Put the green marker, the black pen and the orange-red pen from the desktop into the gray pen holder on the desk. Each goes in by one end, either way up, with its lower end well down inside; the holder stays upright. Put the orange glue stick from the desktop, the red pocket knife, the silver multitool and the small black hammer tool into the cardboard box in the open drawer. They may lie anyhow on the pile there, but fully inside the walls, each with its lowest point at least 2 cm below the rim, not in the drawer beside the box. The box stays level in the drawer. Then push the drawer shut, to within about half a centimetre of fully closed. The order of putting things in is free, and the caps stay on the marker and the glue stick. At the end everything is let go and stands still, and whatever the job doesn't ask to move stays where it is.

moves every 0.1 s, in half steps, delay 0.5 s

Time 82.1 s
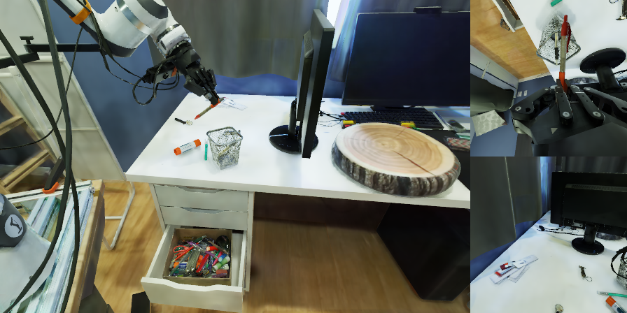C535 R487568416558576472543501590010e391453353

hold
R509494489495500489491
R518486482491500479491
R527480475484500466491
R528478471479500459491
R528480467476502453491
R530480468474502450491
R534480468474500448491
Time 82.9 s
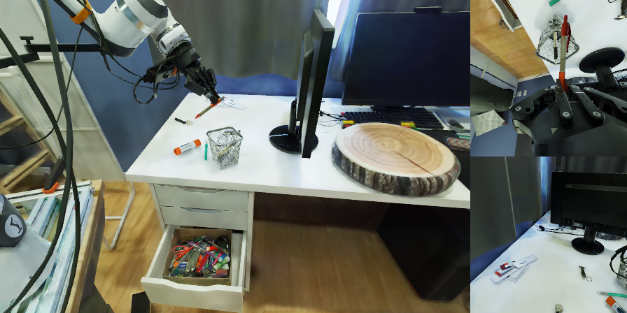C535 R487568417560575472543500590010e390453354

R540482471474500448491
R542508473481500461491
R541534475487500474491
R532558484492500485491
R523576495497500494491
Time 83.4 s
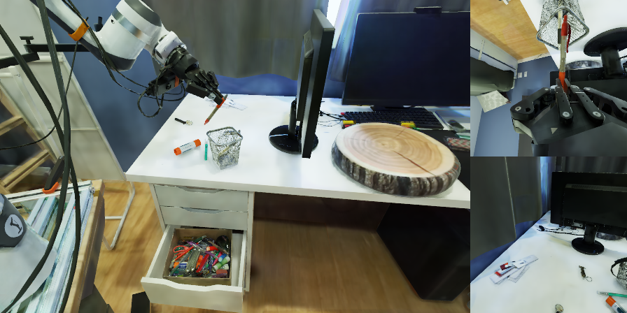C535 R491566412574557465543500590010e382461359

R516580502
R511566505
R509558505
R505552505
R503548504
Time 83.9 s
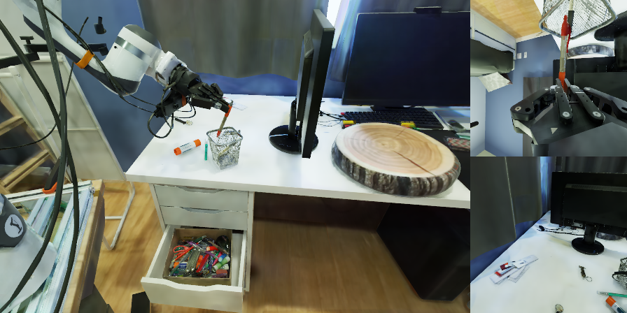C535 R496571407584538460543500590010e373474366

R504544502
R504538502
R504532500
R504530500
R504532500
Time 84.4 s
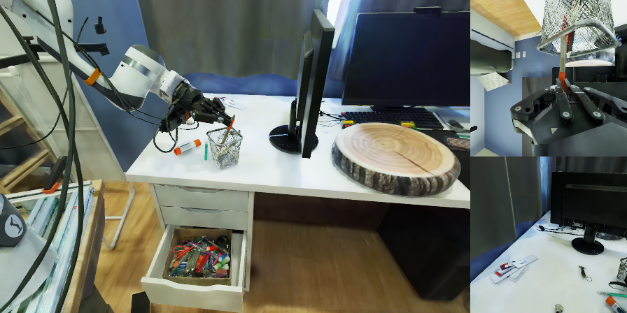C535 R497581407585535460542500591010e374482371

R504534500
R504530500
R504524499501502504515
R502520498501502504515
R502516498501502506515e520494504
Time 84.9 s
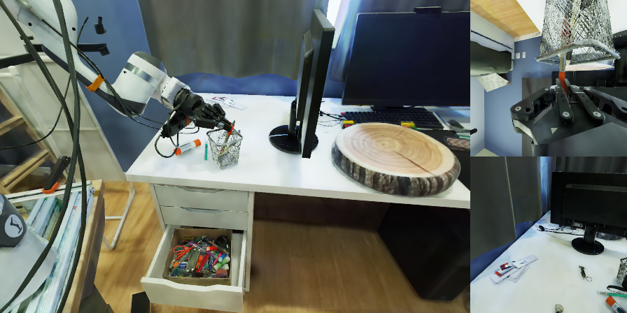C535 R497585407585535460542500591010e374485372

R502514500503502506505e520490504
R502514500503502506500
R502510498503502506500
R500506498
R496502498
